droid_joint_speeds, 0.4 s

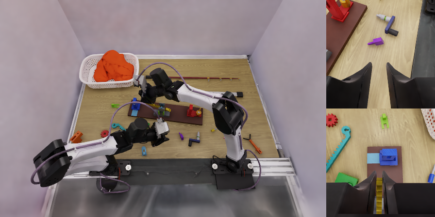R joints 48 118 93 -13 -26 -20, 322 150 137, 14 83 -55, 99 -16 1, 10. L joints -58 57 18 16 16 7, 130 22 105, 23 -89 -39, -97 -25 -1, 27. Camera -183 49 938, 49 -1 -87, -1 -100 1

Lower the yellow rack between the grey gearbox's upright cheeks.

[0.04, 0.22, 0.25, -0.22, 0.09, -0.04, 0.90, 0.00, 0.00, 0.00, 0.00, 0.00, 0.00, 0.69]
